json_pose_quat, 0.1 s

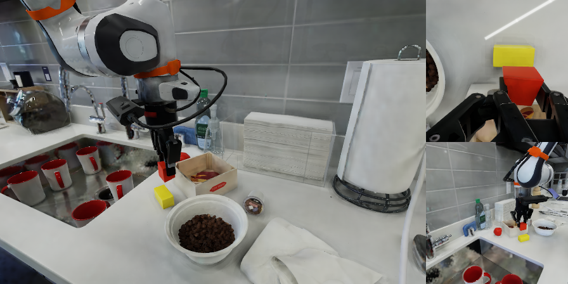R 399 -39 91, -2 0 -100, 49 87 -1, 35. Camera 54 -351 353, 81 43 -40, 46 -89 -3
{"arm": {"position": [0.399, -0.039, 0.091], "rotation": [0.010, -0.251, -0.968, 0.003], "gripper": 0.035}}

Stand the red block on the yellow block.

{"arm": {"position": [0.395, -0.034, 0.084], "rotation": [0.001, -0.243, -0.970, 0.000], "gripper": 0.000}}
